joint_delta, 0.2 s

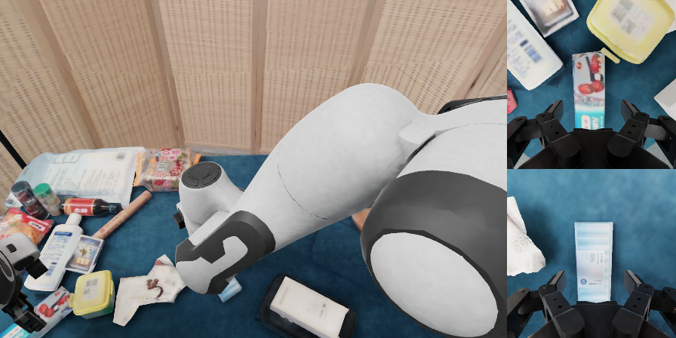R joints 34 21 11 -132 -9 152 -31, 368 129 47, 1 0 -100, 62 -79 1, 77. L joints 37 -6 10 -166 2 160 40, 237 503 72, 1 0 -100, -62 -78 0, 78. Camera -4 36 784, 68 1 -73, 3 -100 1

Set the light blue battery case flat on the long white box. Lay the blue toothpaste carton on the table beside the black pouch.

R500498500499500494499499 L498508500503502504498500
